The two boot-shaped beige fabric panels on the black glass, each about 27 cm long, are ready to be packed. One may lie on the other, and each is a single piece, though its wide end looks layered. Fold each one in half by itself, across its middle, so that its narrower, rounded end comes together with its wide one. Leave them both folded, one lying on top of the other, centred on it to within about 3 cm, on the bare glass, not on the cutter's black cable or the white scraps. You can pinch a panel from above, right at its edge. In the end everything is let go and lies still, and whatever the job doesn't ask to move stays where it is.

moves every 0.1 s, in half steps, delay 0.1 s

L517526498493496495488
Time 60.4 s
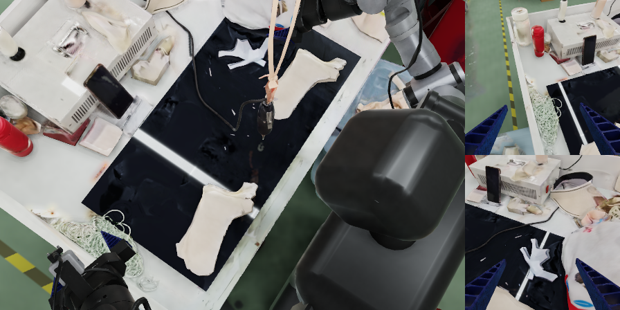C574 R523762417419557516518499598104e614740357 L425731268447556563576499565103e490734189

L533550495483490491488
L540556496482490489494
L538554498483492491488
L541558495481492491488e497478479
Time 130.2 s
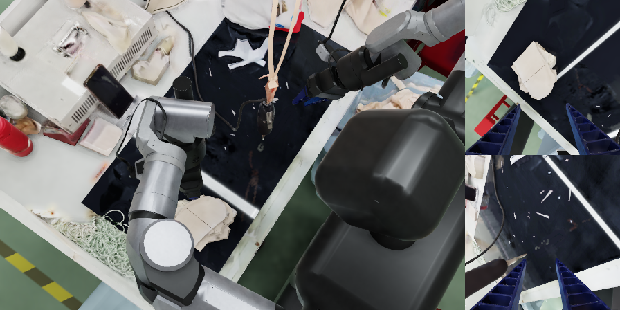C574 R543788368438579497577561517045e625677375 L475768307497597477481522595066e472682261

done
